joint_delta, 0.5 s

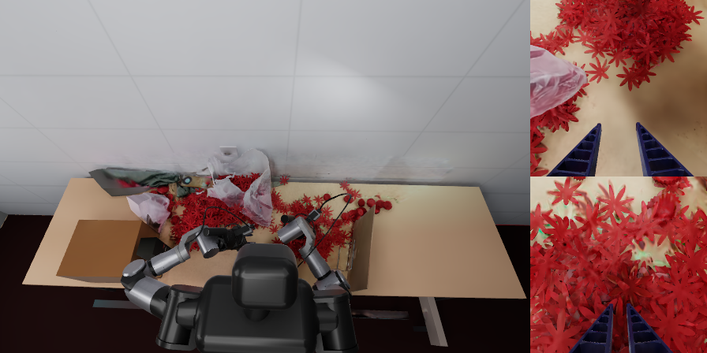R joints -28 -16 26 -99 8 100 -15, 410 -228 63, 38 -39 -84, -71 -70 1, 16. L joints -27 58 -42 -122 59 46 102, 328 55 127, 27 -64 -72, -92 -38 0, 39. Camera -35 -41 1359, 50 3 -87, 3 -100 -2

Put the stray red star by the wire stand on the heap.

R497501501454505544494502 L500500500500500500500501
